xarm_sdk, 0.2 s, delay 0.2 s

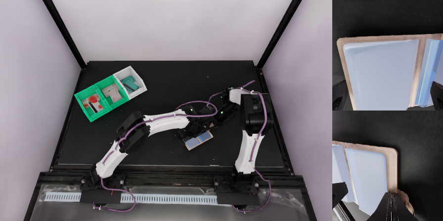R 282 -204 14, -31 55 -78, 38 -68 -63, 0. L 223 -108 31, 7 -10 -99, 51 -85 12, 89. Camera -171 -12 956, 51 3 -86, 2 -100 -2
right.set_servo_cartesian([282.2, -203.9, 14.2, -140.9, -0.1, 29.2])
right.set_gripper_position(0)
left.set_servo_cartesian([222.6, -108.4, 31.2, 173.1, -0.3, 30.8])
left.set_gripper_position(844)

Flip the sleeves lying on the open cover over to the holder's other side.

right.set_servo_cartesian([281.3, -204.1, 4.9, -142.5, 1.0, 30.6])
left.set_servo_cartesian([230.0, -122.0, 43.7, 168.8, 0.1, 30.8])
left.set_gripper_position(850)
